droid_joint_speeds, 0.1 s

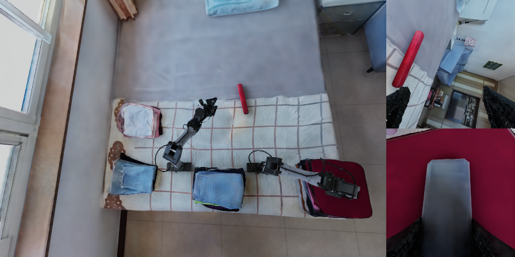R joints -108 80 87 -57 0 -1, -111 -661 291, -19 -61 -77, -95 30 0, 54. L joints -30 101 64 23 12 -99, 445 11 235, 72 -66 -24, 31 -1 95, 93. Camera 3 -7 1459, 21 14 -97, 1 -99 -14

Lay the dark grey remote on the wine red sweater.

[0.03, 0.01, 0.02, 0.01, 0.04, -0.01, 0.45, 0.00, 0.00, 0.00, 0.00, 0.00, 0.00, 0.01]
